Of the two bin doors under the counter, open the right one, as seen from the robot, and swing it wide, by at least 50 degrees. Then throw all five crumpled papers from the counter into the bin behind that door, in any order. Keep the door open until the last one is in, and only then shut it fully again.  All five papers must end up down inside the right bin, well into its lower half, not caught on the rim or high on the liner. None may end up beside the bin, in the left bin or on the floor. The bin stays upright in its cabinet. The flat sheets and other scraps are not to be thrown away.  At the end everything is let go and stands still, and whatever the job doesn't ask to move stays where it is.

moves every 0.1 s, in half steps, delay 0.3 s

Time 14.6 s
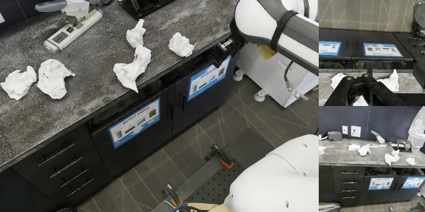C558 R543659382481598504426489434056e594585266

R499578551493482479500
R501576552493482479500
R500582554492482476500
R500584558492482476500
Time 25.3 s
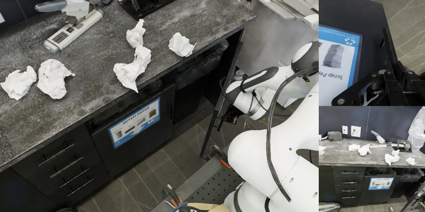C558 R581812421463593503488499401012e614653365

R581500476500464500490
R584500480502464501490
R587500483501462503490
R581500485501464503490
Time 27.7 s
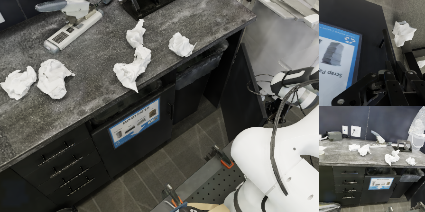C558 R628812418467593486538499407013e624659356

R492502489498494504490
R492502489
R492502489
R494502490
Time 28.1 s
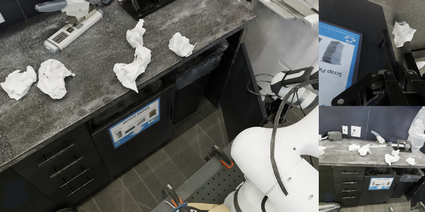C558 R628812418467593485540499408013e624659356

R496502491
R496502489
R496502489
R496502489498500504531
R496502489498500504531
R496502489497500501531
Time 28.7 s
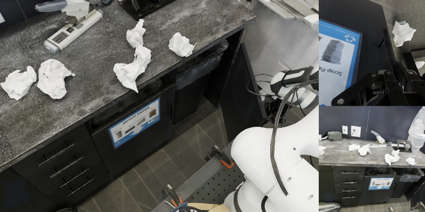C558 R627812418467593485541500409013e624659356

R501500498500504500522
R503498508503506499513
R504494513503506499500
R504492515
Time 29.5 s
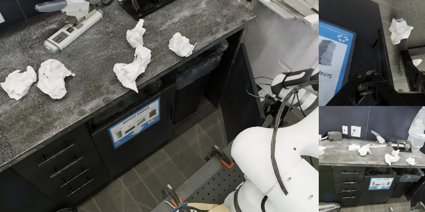C558 R627813415466592483542499409045e624660356

R499496502
hold
R508482502
R516468504
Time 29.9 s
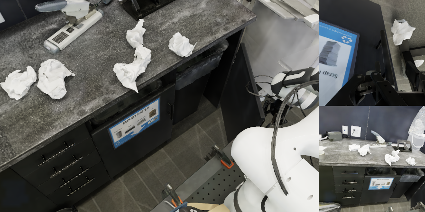C558 R627812416466593484541499409045e624660356

R526436511502506501500
R529408514502508501500
R508374520503518504500
R486350520504526506500
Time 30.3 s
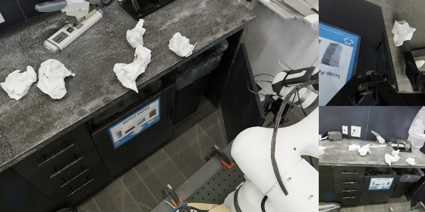C558 R630810418467593486540500408045e625657355

R451342518506536505540
R427344515509540505540
R405354510510544503540
R392364506509546500532
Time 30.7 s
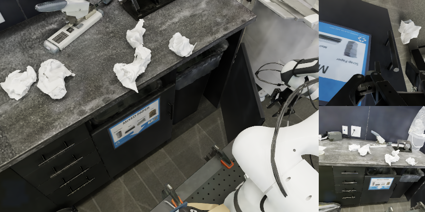C558 R631792425464593494527505404047e626645352

R384374504506548496522
R379380504504548493513
R376386507499548488500
R377390509496548485500
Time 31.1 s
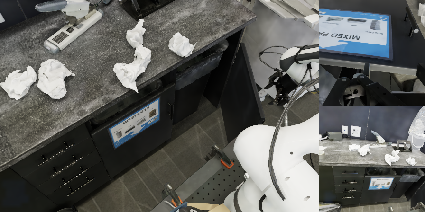C558 R617772432463592510503512401085e624626349

R373398516491548482500
R370400522490548479500
R389414520489544481500
R410424519489538481500
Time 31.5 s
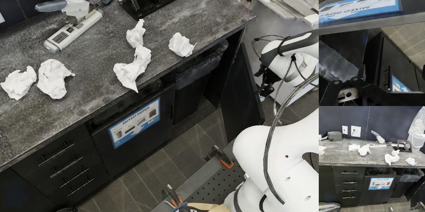C558 R598757436470593519478512403088e612611349

R427434517490534484500
R455452513493526487500
R455456513495524493500
R450458515494524495500
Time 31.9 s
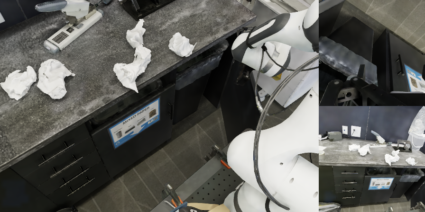C558 R580746440480596519459509409088e593599353

R437454518493526496500
R444460514492522498500
R436454517493522501500
R434452520492522503500
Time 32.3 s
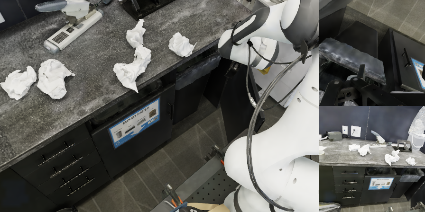C558 R572740443486597520448509415088e582594353

R429448525492526503500
R442456522495520502500
R422444530496526504500
R404434534495532509500
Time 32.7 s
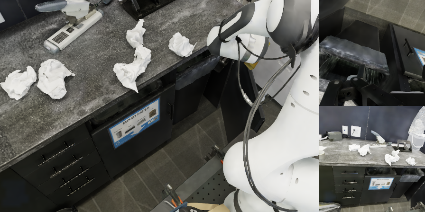C558 R563735445487597520439508421088e575592351

R385422541498538513500
R374414546501540516500
R377416543504540515500
R385422541505540516500
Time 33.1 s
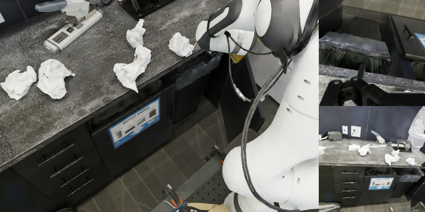C558 R549726450486597522426505433088e567589349

R426448527504528511500
R461470519502516505500
R491488513499506502500
R504498511
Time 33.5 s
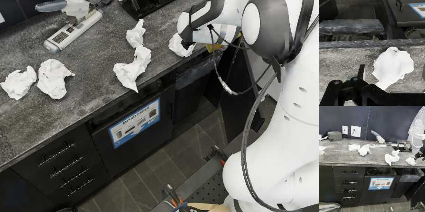C558 R532715455483595528415500447088e562587346

R502498510
R497498510
R494498508
R493502505
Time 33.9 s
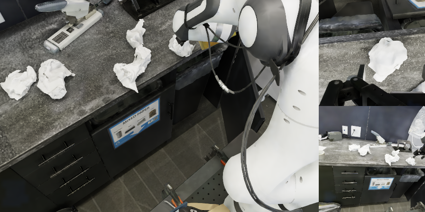C558 R530713456483594529412499452088e560587345

R495504502
R497506501
R499506502
R502504501
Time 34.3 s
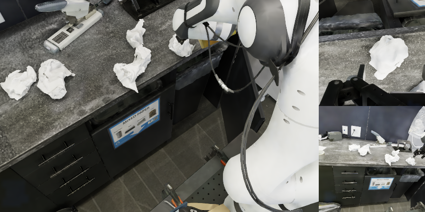C558 R529712457483594529413499452088e560587345

hold
hold
hold
hold
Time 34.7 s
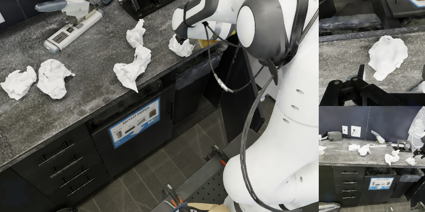C558 R529713457483594529413499452088e559587346

R494528508
R487556516
R487554516
R485570526
R485578535
R486572538507502499500
R486568536507502499500
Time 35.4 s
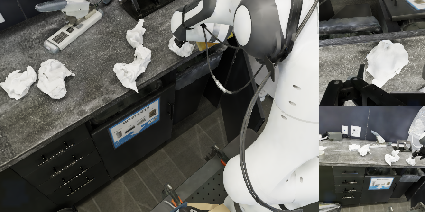C558 R528719457483595526413497451088e559591350

R486562536507502499500
R490538529507502499500
R495520524507502499500
R497506519507502499500
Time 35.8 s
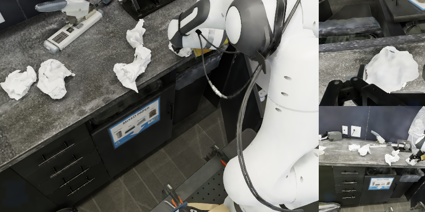C558 R526730460483595526413498451088e557596357

R500496513507502499500
R499494511507502499460
R500496509507502499460
R500498504504500500460
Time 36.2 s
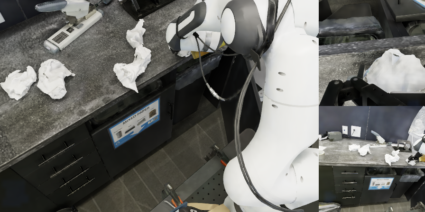C558 R525733462483595526413498451088e556600359

R502502501503500499460
R501504498500500500460
R502504496500500500460
R502504496500500500460
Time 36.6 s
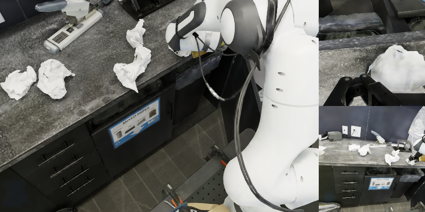C558 R525732464483594529413499451068e556600359

R502504496500502500460
R500504496
R500504496
R500504496
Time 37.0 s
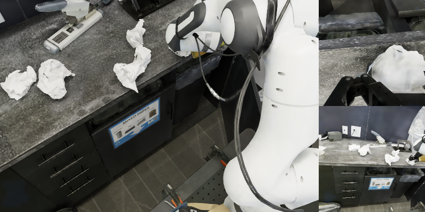C558 R525732464483594529413500451068e556600360

R500504496
R500504496
R500504496
R500478496
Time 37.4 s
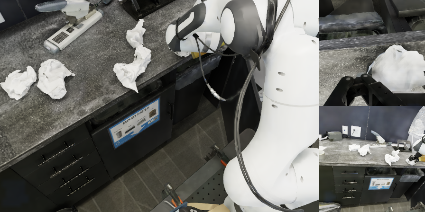C558 R525732464483594530412500452068e556599359

R500452496
R500428496
R501406494
R501418489
R503438486
R504460484
R505476485494498499490
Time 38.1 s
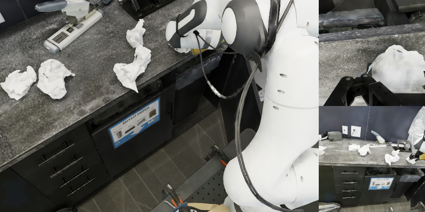C558 R525725465483593531412500452067e556597357

R504484488
R503488495
R501492498
hold
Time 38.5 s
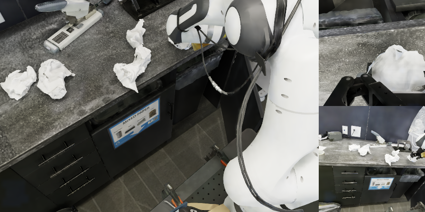C558 R525721463483594529412499452067e557594354

hold
hold
hold
hold
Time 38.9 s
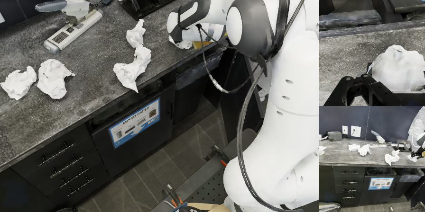C558 R525720463483594529412499452067e557593353

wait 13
R508492493496500503490
R518482482495502506490
R537470463488502514490
R554456447483504521490
R552456446486504520490
R560466439488506523490
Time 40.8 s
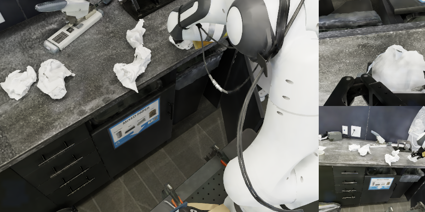C558 R526720462482595527412496452067e559592352

R562484430488508528490
R563498424487508529490
R568518431492512529490
R567532438495514529490
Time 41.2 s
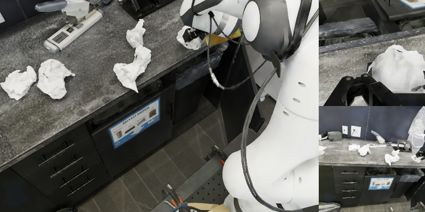C558 R535716456471593521412483456067e565589349

R565544443498516530490
R542534456498512521490
R539544468501512521490
R536554478502514523490
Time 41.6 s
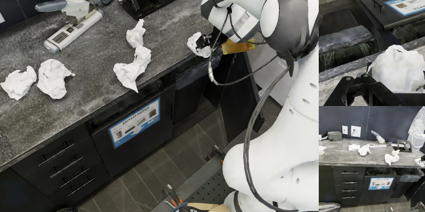C558 R545720449460590520413470461067e571588347

R540566478504518527490
R536556482503516520490
R538564492506516519490
R534568504508518520490
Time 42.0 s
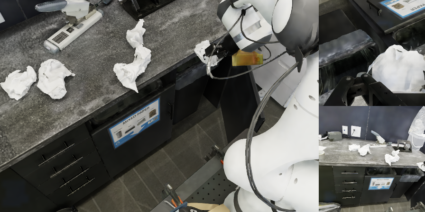C558 R552728444451584523415459468067e579591349

R535576515511522523490
R529560517510518516490
R526566533511520514490
R516568548513520513490
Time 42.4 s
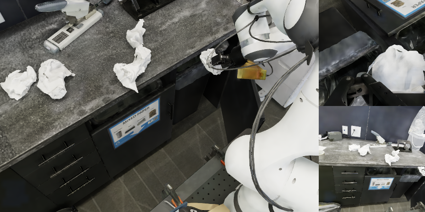C558 R557737442444577529417450473067e587597353

R511572557514522512490
R503576569516520508490
R500576576519520507490
R495574585519520507490
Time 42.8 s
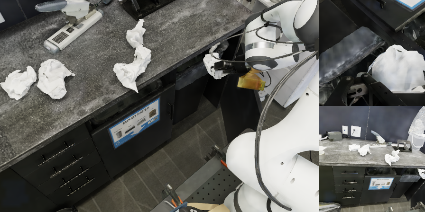C558 R559747446441571538420445477067e595606358

R499556569513516505490
R497550572514516503490
R494546578519516503490
R489546589521516502490
